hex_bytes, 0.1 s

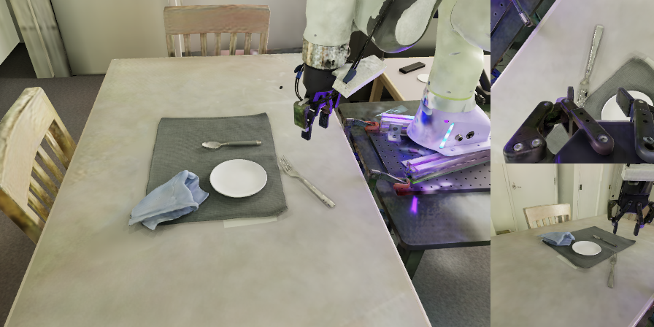R 158 530 768, 1 100 0, -70 1 -72, 62. Camera 689, 0 63 77, 100 0 0

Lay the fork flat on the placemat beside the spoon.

7FC80D86580280082F531
